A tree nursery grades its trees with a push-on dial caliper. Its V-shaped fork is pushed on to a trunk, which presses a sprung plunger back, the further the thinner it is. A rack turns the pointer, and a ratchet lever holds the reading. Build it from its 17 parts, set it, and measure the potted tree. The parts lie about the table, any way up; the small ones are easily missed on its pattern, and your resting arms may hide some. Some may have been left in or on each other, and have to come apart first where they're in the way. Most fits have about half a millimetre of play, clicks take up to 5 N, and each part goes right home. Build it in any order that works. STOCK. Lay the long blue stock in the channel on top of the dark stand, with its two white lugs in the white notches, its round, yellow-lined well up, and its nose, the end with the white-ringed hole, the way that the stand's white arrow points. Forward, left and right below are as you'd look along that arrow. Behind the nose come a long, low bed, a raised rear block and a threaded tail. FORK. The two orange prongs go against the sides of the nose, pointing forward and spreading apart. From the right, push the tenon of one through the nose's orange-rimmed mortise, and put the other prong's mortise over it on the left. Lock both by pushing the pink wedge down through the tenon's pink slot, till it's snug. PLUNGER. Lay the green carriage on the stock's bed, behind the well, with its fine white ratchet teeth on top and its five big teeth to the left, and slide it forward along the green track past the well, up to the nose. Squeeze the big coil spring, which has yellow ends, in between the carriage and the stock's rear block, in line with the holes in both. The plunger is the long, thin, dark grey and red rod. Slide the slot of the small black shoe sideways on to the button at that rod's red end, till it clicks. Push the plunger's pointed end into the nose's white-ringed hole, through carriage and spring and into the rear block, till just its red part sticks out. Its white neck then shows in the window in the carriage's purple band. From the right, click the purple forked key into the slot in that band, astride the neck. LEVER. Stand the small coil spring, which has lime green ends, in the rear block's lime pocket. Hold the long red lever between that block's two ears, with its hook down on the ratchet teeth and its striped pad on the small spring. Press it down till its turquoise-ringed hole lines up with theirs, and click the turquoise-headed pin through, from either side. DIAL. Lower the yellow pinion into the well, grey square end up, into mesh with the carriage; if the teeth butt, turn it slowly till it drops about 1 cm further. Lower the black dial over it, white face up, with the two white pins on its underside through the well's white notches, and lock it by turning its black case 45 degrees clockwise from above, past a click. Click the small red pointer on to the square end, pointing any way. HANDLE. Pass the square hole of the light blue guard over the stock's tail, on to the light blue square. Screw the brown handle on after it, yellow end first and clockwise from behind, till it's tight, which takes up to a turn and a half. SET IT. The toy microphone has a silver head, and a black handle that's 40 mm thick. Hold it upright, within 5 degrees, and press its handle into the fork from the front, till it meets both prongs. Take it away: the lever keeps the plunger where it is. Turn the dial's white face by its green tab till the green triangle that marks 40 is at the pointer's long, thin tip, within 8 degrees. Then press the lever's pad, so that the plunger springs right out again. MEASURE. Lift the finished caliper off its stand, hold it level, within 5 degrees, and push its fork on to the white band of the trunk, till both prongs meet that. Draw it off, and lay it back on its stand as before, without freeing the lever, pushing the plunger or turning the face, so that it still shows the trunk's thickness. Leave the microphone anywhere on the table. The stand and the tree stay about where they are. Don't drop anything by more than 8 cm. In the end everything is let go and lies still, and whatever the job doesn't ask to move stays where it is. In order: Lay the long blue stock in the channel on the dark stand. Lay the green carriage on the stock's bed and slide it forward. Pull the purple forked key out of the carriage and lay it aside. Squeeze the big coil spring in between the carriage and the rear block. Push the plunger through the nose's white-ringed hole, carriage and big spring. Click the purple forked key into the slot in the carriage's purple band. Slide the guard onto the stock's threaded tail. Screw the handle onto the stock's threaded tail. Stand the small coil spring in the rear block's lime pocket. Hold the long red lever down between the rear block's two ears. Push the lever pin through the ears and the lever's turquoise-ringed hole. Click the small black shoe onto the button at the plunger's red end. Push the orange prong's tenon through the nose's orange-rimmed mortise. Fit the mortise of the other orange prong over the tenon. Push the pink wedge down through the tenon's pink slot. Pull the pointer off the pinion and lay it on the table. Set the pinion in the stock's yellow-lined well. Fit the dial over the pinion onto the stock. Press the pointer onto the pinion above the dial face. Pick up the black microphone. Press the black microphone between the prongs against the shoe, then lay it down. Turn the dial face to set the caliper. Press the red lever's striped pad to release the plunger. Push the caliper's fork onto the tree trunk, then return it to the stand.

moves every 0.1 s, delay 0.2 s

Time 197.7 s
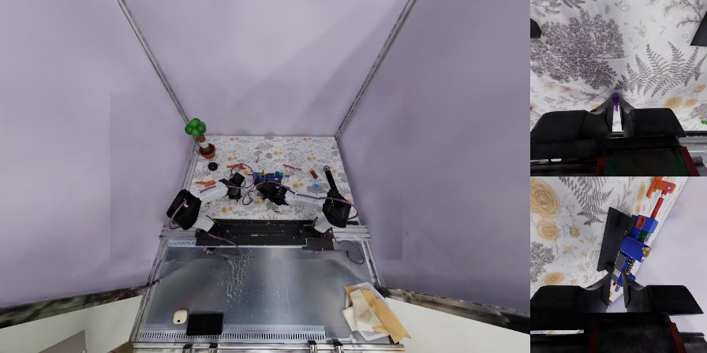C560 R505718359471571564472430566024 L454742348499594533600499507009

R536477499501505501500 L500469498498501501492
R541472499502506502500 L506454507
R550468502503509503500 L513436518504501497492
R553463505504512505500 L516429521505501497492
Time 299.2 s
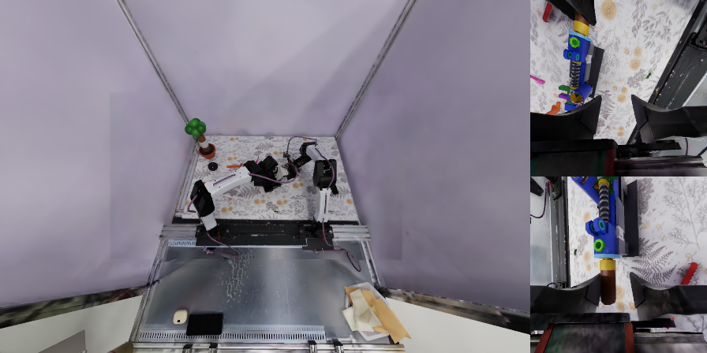C560 R535727379422558475504545589056 L508706351546587517531502405060

R499483508532499502500
R499484507531500502500
R500485506531500502500
R500486506531500502500
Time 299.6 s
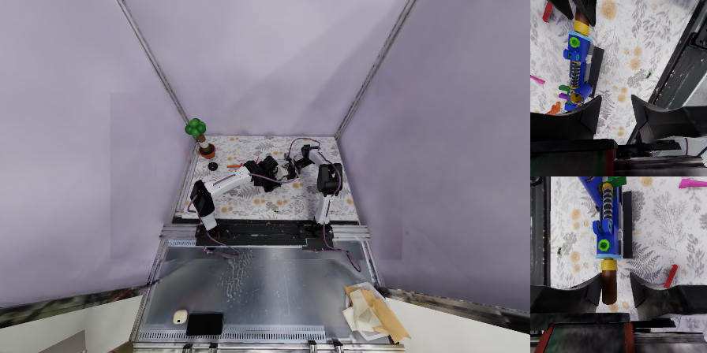C560 R535726380421560490503520598056 L508706351546587517531502405060

R500485508531500502500
R500484508531500501500
R500484508531500501500
R500484508531500501500
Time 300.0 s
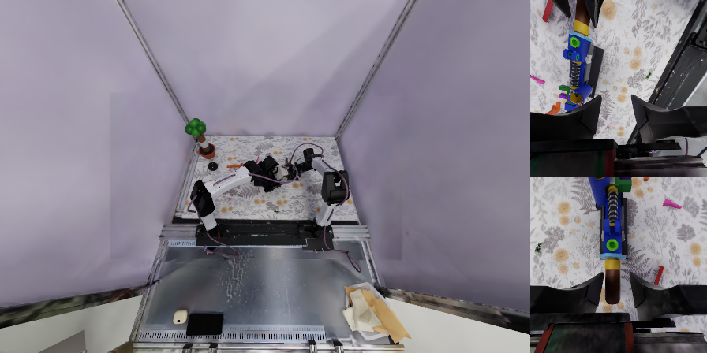C560 R535725379419559506503494600056 L508706351546587517531502405060

R500484508532500502500
R500484508532500502500
R500483508532499501500
R500482509533499501500
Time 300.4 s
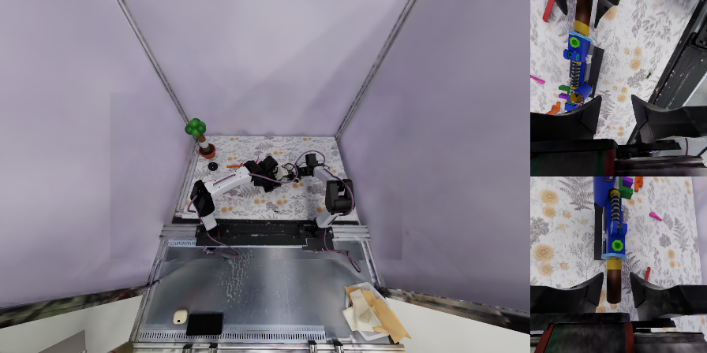C560 R535724378418554520503469595056 L508706351546587517531502405060

R500481510534499501500
R501481508535499501500
R501480509536499501500
R501477509537499500500
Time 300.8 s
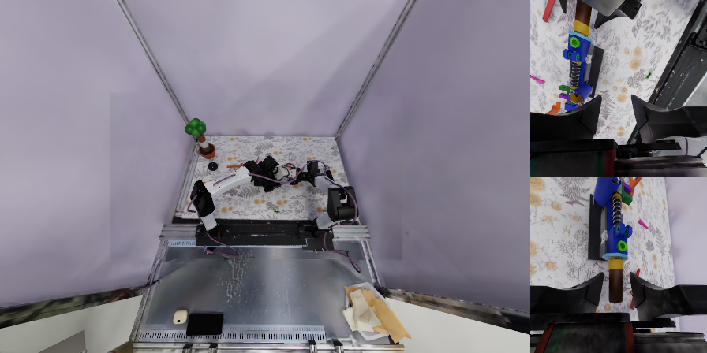C560 R535723378417546532503447585056 L508706351546587517531502405060

R502476510537499500500
R502474509538499500500
R502473508539499500500
R502474507539499500500
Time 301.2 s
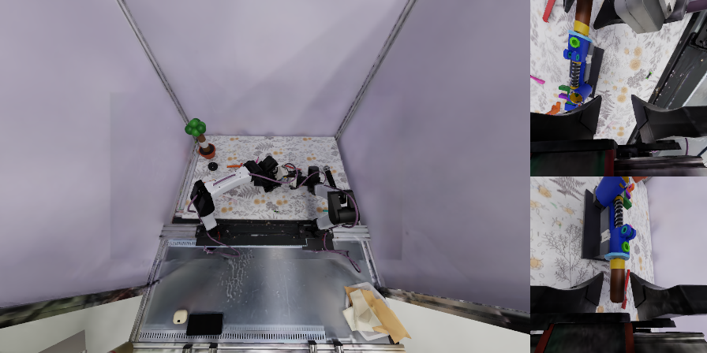C560 R535723377416535541503427568056 L508706351546587517531502405060

R502476506538499500500
R502484504530499500500
R503487502523499500500
R503489501517499500500
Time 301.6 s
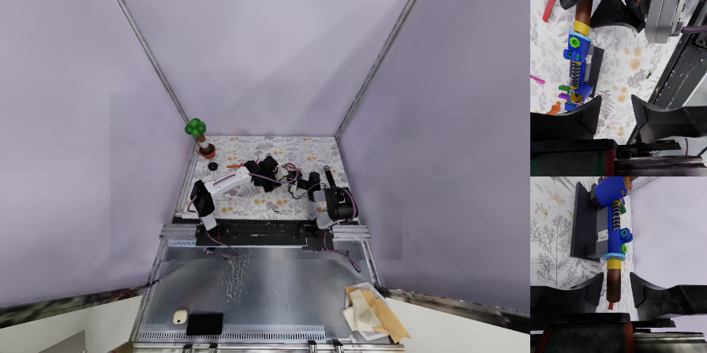C560 R535722377415522548502411545056 L508706351546587517531502405060

R502492500513499500500
R502496499509500499500
R503500498507500499500
R503501497506500499500
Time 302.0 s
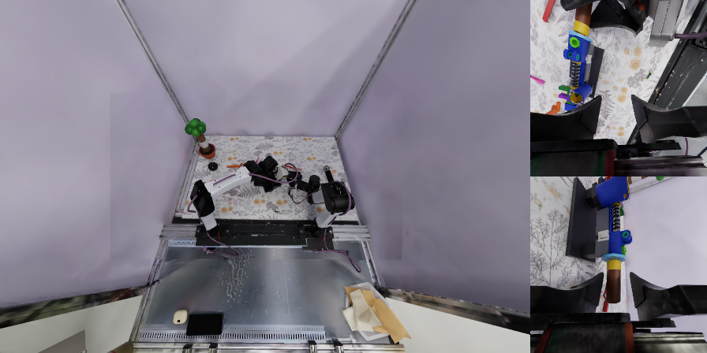C560 R535722377414516549502406533056 L508706351546587517531502405060

R503503497505500499500
R503501498504500499500
R503497500504500500500
R503495500504501500500
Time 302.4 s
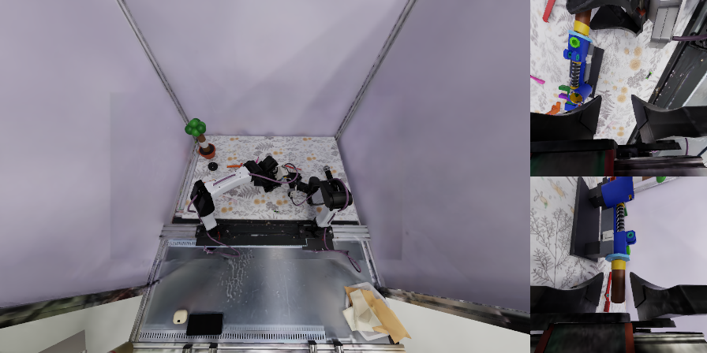C560 R535723377414515549502405531056 L508706351546587517531502405060

R503497500503501500500
R504497500
R504498500
R504499500
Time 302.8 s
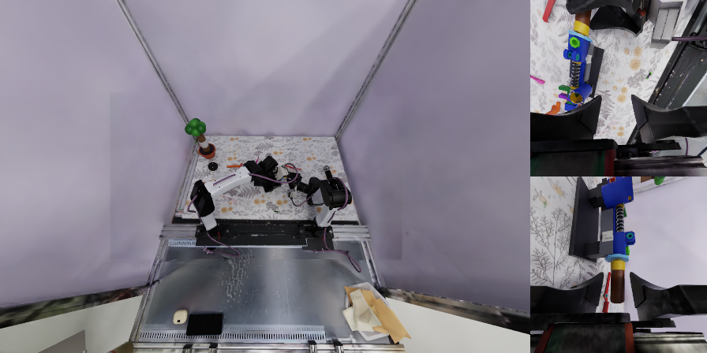C560 R535723377414513549502404529056 L508706351546587517531502405060

R503499500
hold
hold
hold
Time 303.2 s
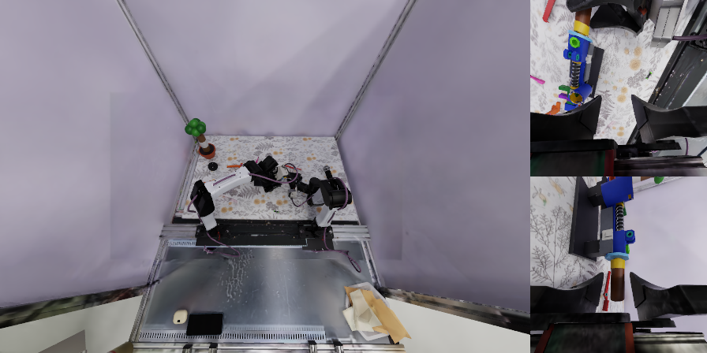C560 R535723376414513550502404529056 L508706351546587517531502405060

R500499500501500500460
R500499500500500500460
R500499500500500500460
R500500500500500500475
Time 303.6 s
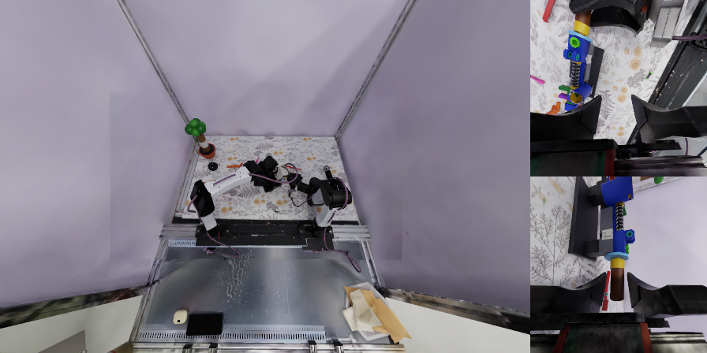C560 R536723376414513550502404528036 L508706351546587517531502405060

R500500500500500500475
R500500500500500500475
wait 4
R499506498493499500490
R498512495486499500490
R498519493479499499490
R498525490474499500490
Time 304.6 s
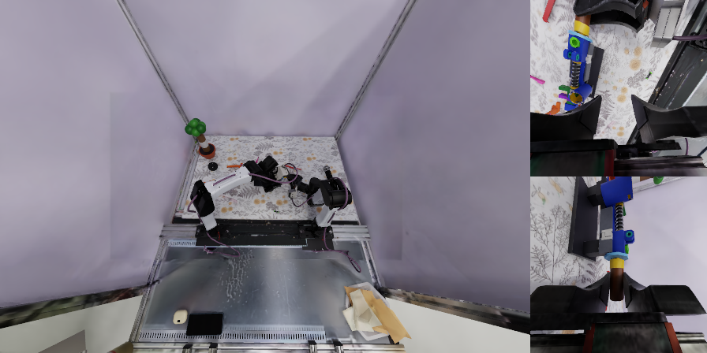C560 R536723376414513550501404528027 L508706351546587517531502405060

R498523490470499500490
R499520490467500501490
R499518489463500501490
R499517489462500502490
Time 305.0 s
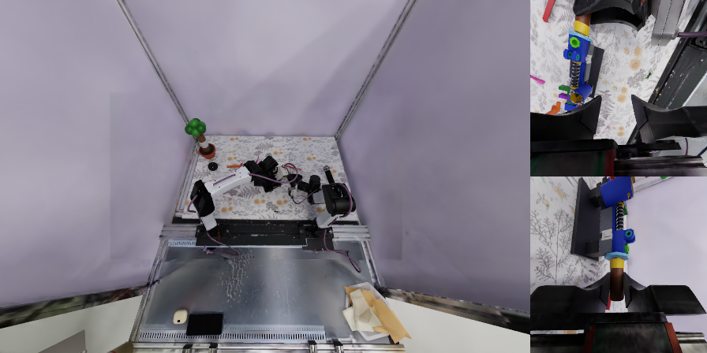C560 R536722376415520548501408539027 L508706351546587517531502405060

R499515488461500502490
R499514488462500502490
R499512487462500502490
R499511487462500502490
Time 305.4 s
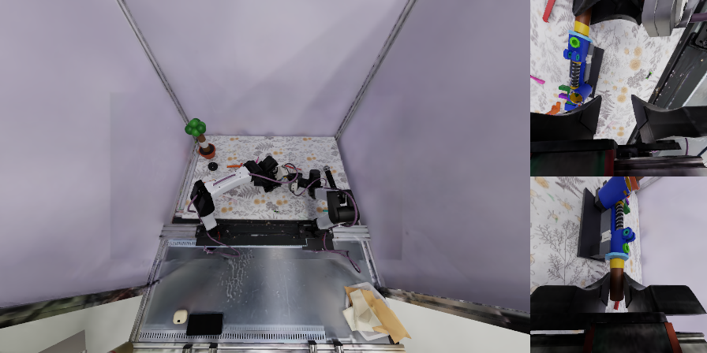C560 R535722377414530542501420560027 L508706351546587517531502405060

R499509487462501502490
R499508487463500502490
R499507487463500502490
R499506486463500502490
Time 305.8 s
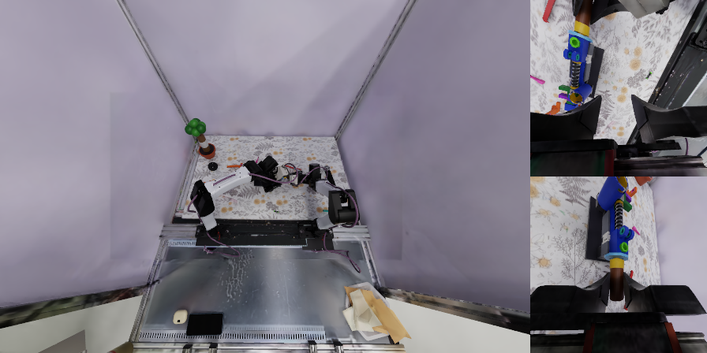C560 R535722377414540533501439579027 L508706351546587517531502405060

R499505486463500502490
R499504486464500503490
R499503486464501503490
R499502485464501502490
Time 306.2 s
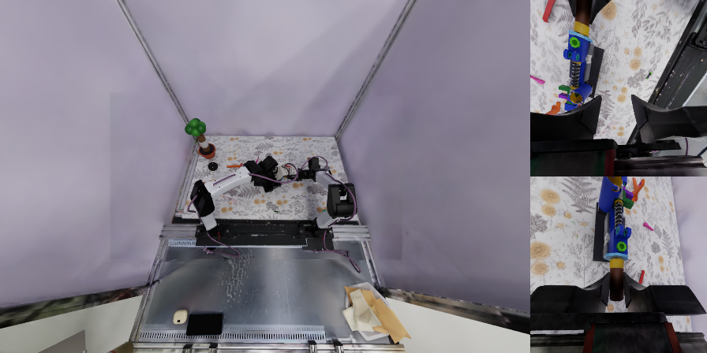C560 R535722377414547520501463593027 L508706351546587517531502405060

R499501486464501502490
R499500485464501502490
R499499485464501502490
R499498485464501502490
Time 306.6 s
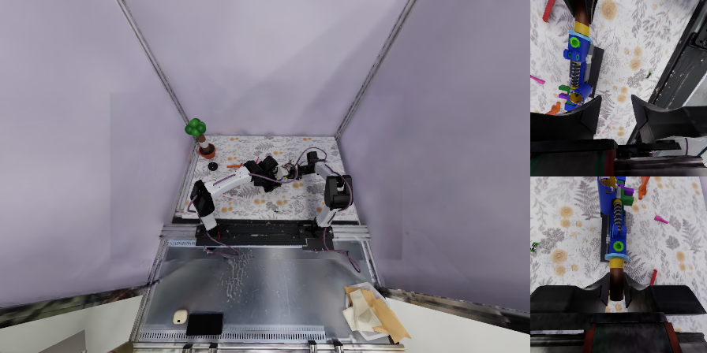C560 R535722377414550507502488599027 L508706351546587517531502405060

R499497485464501502490
R499496485464501502490
R499495485464501502490
R499494486464501502490
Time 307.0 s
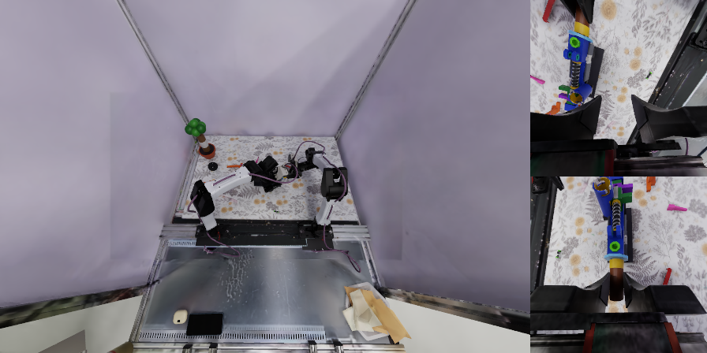C560 R535722377414550494502515599027 L508706351546587517531502405060

R499495489470501502490
R499496492476501502490
R499497495482500502490
R499498497484500502490
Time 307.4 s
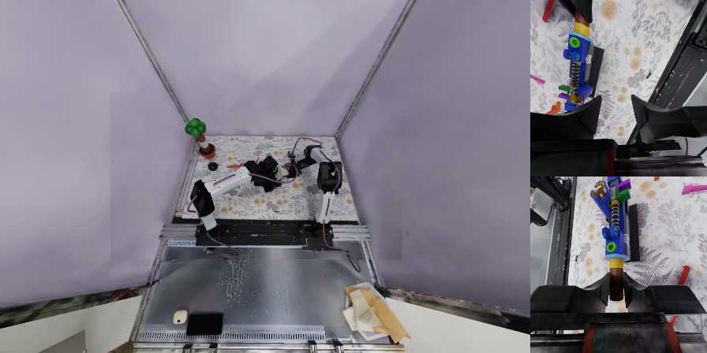C560 R535722377413547482503540592027 L508706351546587517531502405060

R499499500486500502490
R499499499489500502490
R499499499493500502490
R499499499496500502490
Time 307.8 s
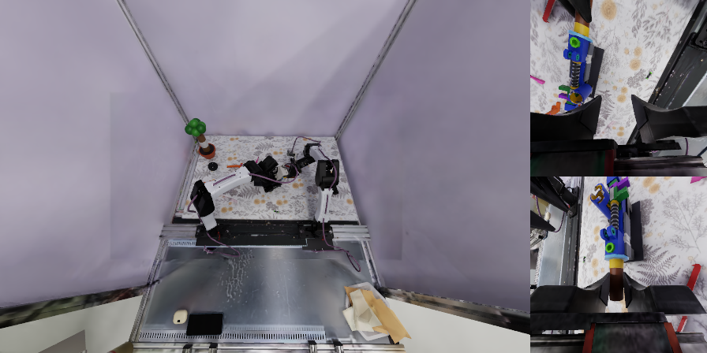C560 R535722378413544476503552586027 L508706351546587517531502405060

R499499499497500502490
R499499499497500502490
R499501503499501502531
R499503507502501501531
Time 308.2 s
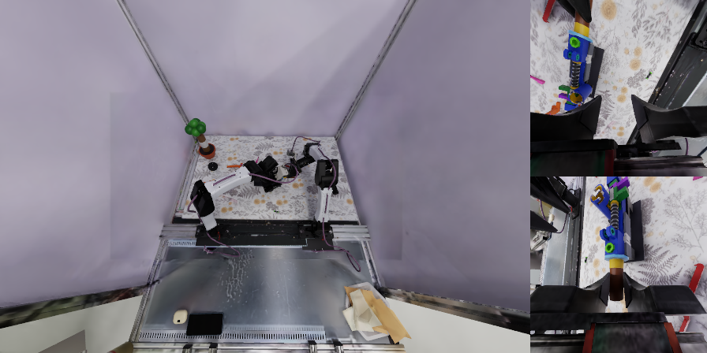C560 R535722378413543476503553585027 L508706351546587517531502405060

R499503509507501501528
R498501509511500501500
R498500507514500501500
R498498505515500501500
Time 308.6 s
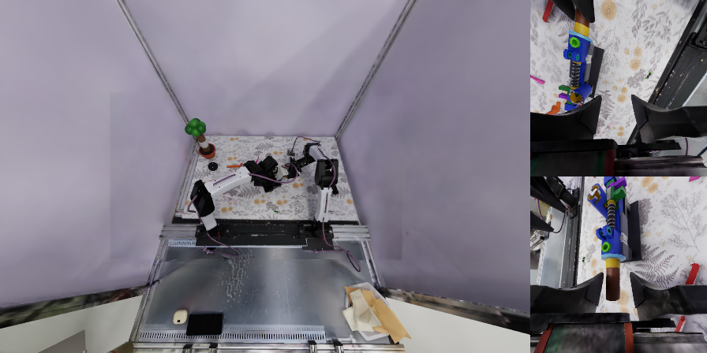C560 R535724379413543477503551586056 L508706351546587517531502405060

R499492504521501501500
R499487505527501501500
R499486505531501502500
R499486507532501502500
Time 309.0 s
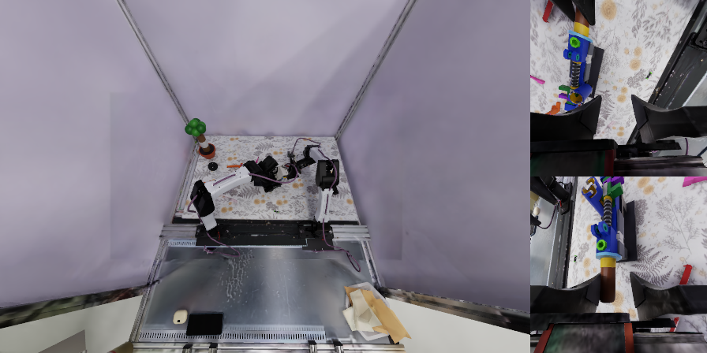C560 R535726380413545482502541591056 L508706351546587517531502405060

R499487509532501502500
R499489509531501503500
R499489508530501503500
R499488509531501503500
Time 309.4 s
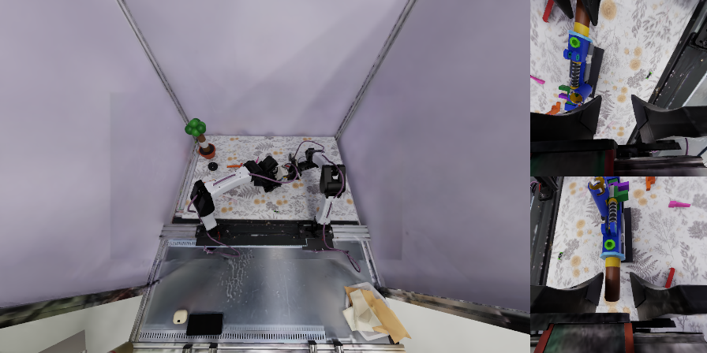C560 R535724379412547495502516599056 L508706351546587517531502405060

R498487508531500503500
R497486508532500504500
R497485508532499504500
R497485508533499504500
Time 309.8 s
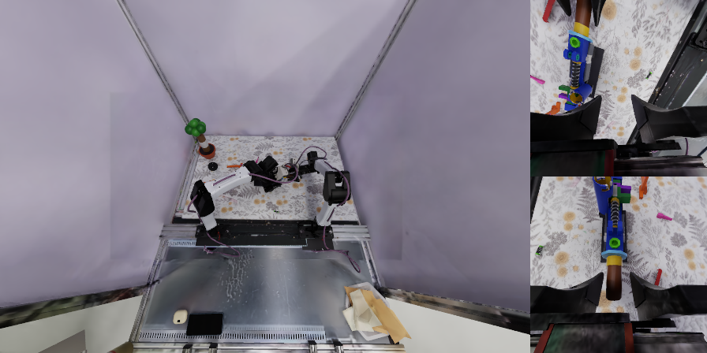C560 R536724378412546505503494600056 L508706351546587517531502405060

R497483508533498504500
R497482507534498504500
R497482507534497504500
R497481506535497504500
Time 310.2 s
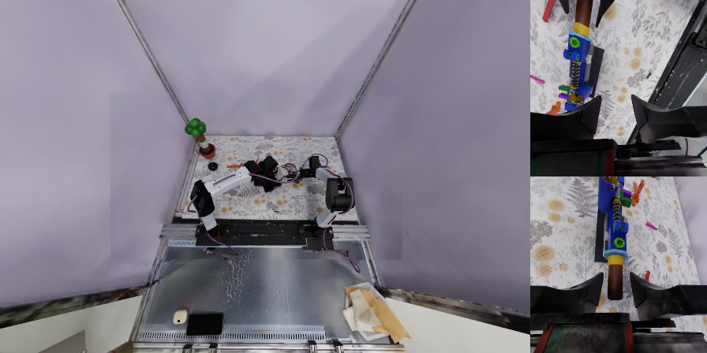C560 R536724378411542518503466594056 L508706351546587517531502405060

R497481506535497504500
R498480505536497503500
R498479505536497503500
R498478505537496503500
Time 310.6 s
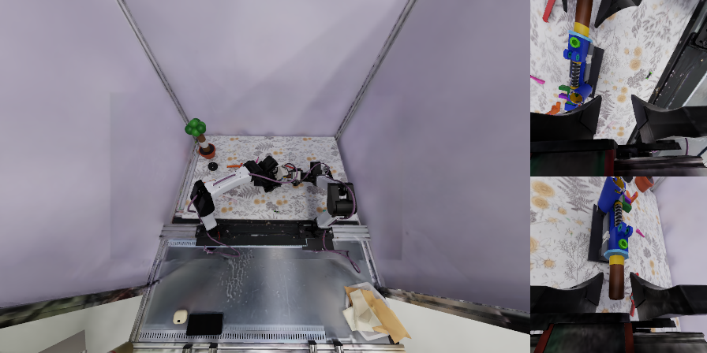C560 R536724378410534526502443582056 L508706351546587517531502405060

R498477504537496502500
R498477503537496502500
R498480501536496502500
R498484500535496501500
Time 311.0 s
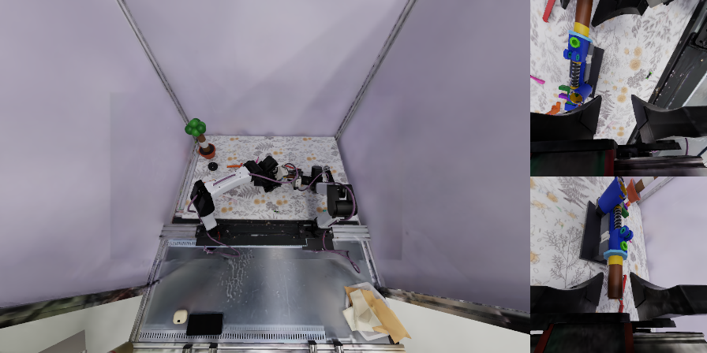C560 R536722378409524533502422563056 L508706351546587517531502405060

R498490499528497501500
R499491498522498501500
R499492498516499501500
R500495496512499500500
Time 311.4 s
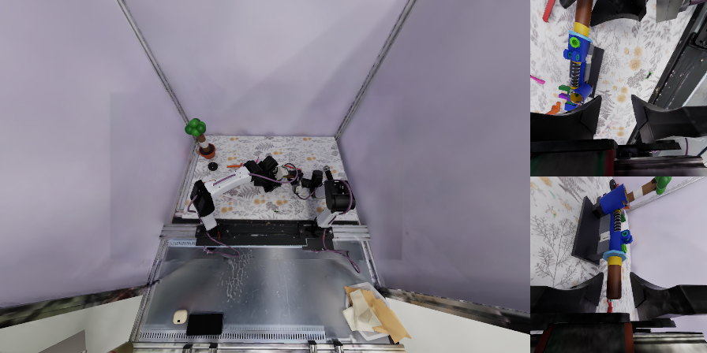C560 R536722378407515534501409542056 L508706351546587517531502405060

R500498496509499500500
R500502495507499500500
R500504495505500500500
R500502495504500500500
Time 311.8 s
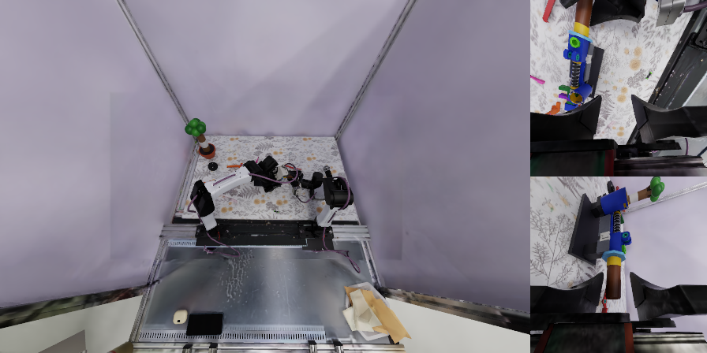C560 R536722378407511535501406533056 L508706351546587517531502405060

R500498496504500500500
R499496497503500500500
R500498497
R500499497
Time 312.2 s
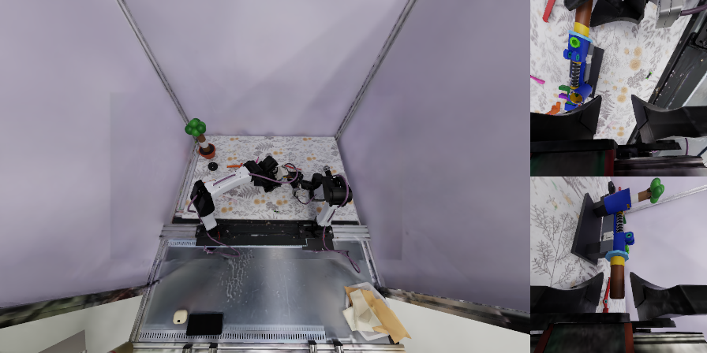C560 R536723377407510535501405531056 L508706351546587517531502405060

R500499496
R500499497
R500499498
R500498500
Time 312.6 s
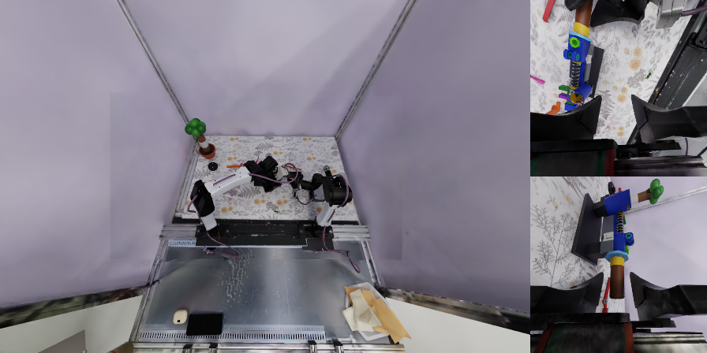C560 R536723376407510535501405530056 L508706351546587517531502405060

hold
hold
hold
hold
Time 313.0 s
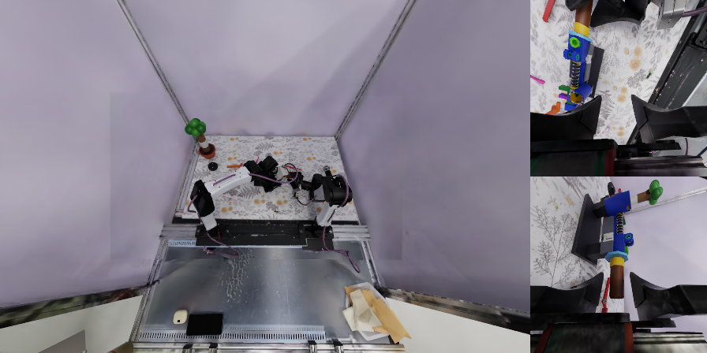C560 R536723376407510535501404529056 L508706351546587517531502405060

R500500500500500501460
R500499500500500501460
R500500500499500501460
R499500501499500500474
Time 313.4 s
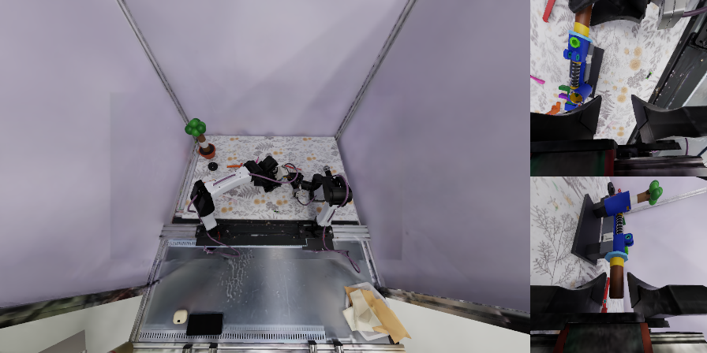C560 R536722376407510535501404529036 L508706351546587517531502405060

R499500500500500500474
R500500501500500500474
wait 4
R499504498494500500490
R498508496488500500490
R498512495482499501490
R498517493477500501490
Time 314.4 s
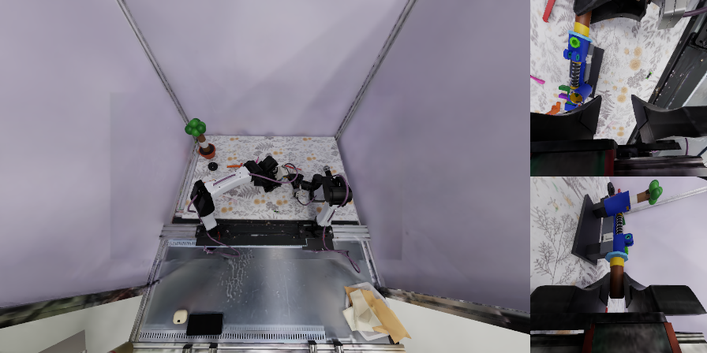C560 R536722376407510535501404529027 L508706351546587517531502405060

R499515493473500501490
R499514492469500501490
R499513492466500501490
R499512491465500501490
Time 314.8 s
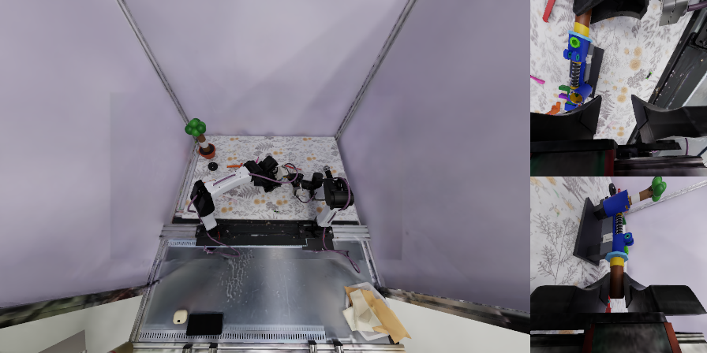C560 R536722376407513533501408539027 L508706351546587517531502405060

R500511491465500501490
R500510491465500501490
R500509491465501500490
R500508490466501500490
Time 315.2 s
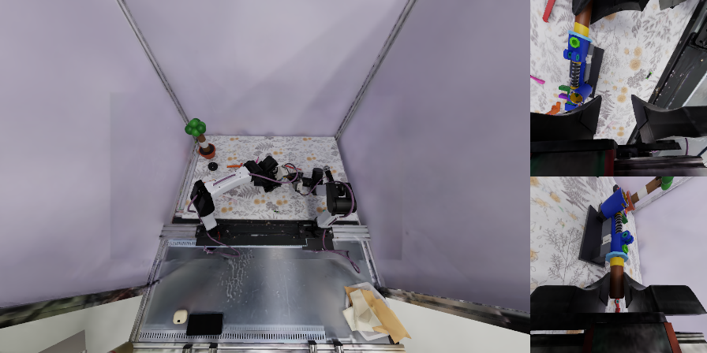C560 R536722376406519529502420560027 L508706351546587517531502405060

R500507490466501500490
R500506490467501499490
R500505490468501499490
R500505490468500500490
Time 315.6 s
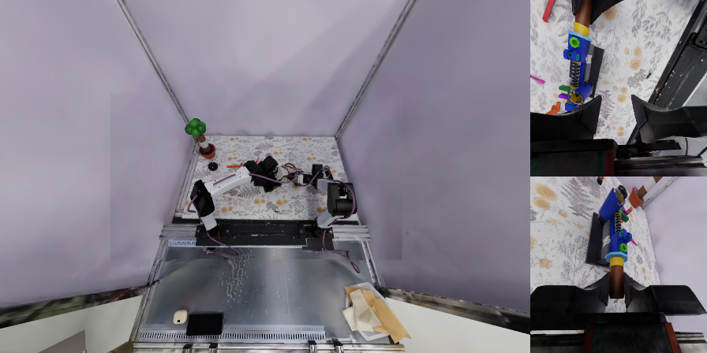C560 R536722377406525523503438578027 L508706351546587517531502405060

R500504490469500500490
R500503490469500500490
R499502489469500500490
R499501490469500500490
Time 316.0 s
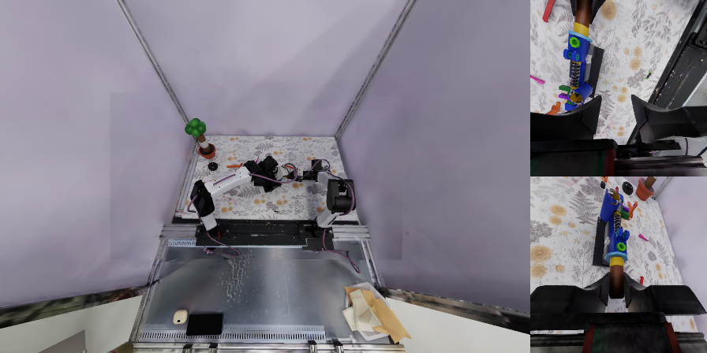C560 R536722377406530517503460591027 L508706351546587517531502405060

R500501492474500500490
R500500495479500500490
R500500497484500500490
R499499500486500500490
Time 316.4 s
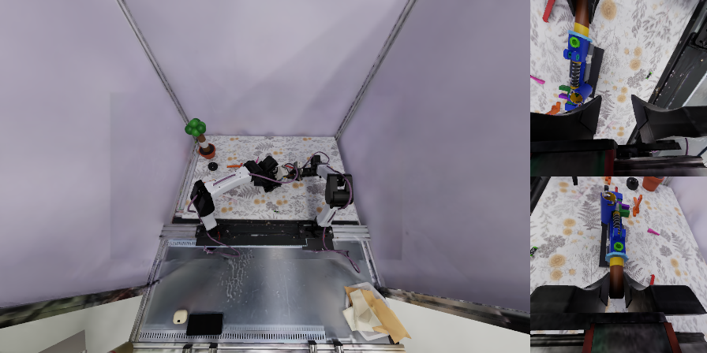C560 R536722377406533509503482598027 L508706351546587517531502405060

R500499500489500500490
R500499500493500500490
R500499500496500500490
hold
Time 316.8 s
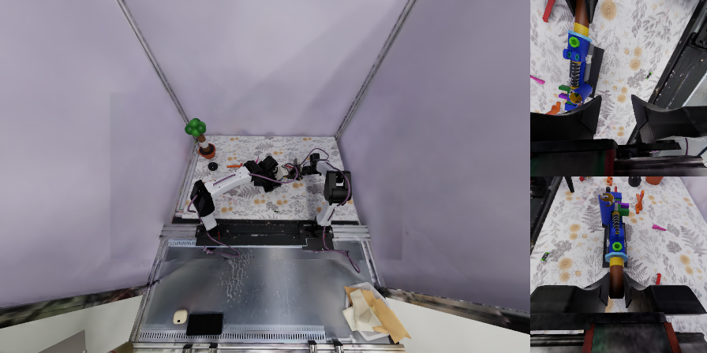C560 R536722377406533506504493600027 L508706351546587517531502405060

hold
R499499496492499500490
R499500493487499500490
R500500491487499500490
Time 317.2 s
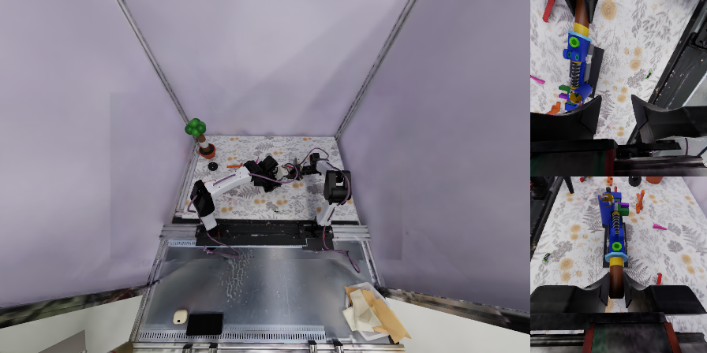C560 R536722377406533505504496600027 L508706351546587517531502405060

R500499491485499501490
R500499492482499501490
R499499495482499501490
R499500497484499501490
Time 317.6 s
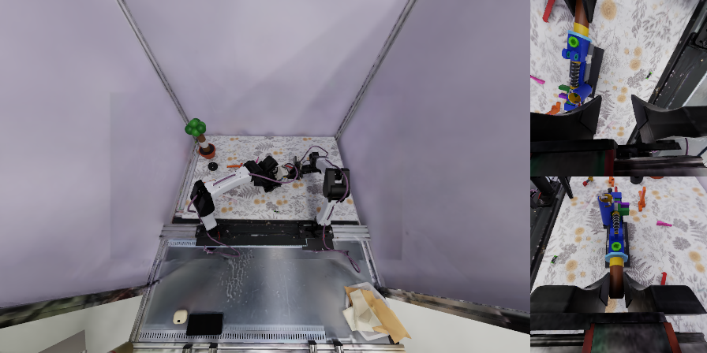C560 R536722377406534501503506600027 L508706351546587517531502405060

R499500498486499501490
R500500498489500501490
R499501497492500501490
R499502494494500500490
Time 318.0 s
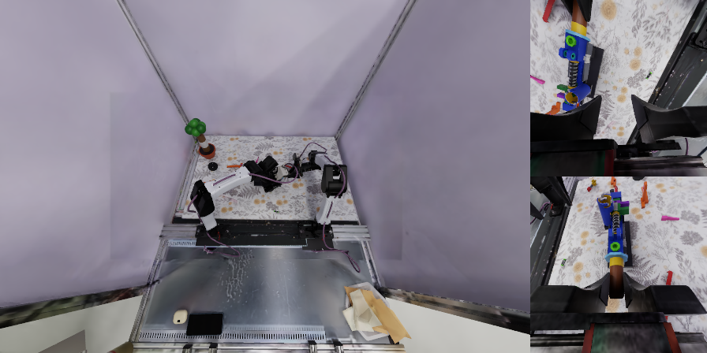C560 R536721379406533496503519598027 L508706351546587517531502405060

R499502495495500500490
R499502495495500501490
R500502495495500500490
R500502495496500500490
R499502495496500500490
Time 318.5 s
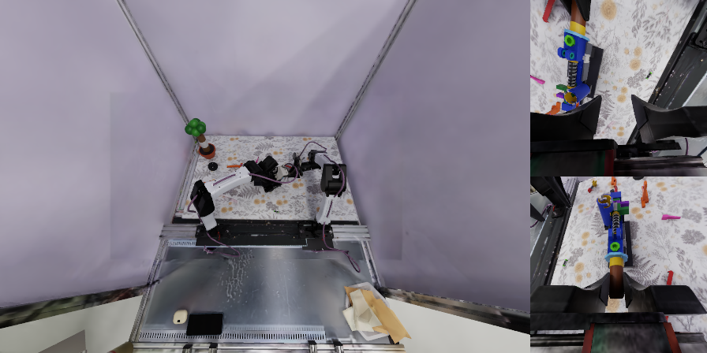C560 R536721379406533496503521598027 L508706351546587517531502405060

R500501496496500500490
R500501496497500500490
R500501496497500500490
R500501496
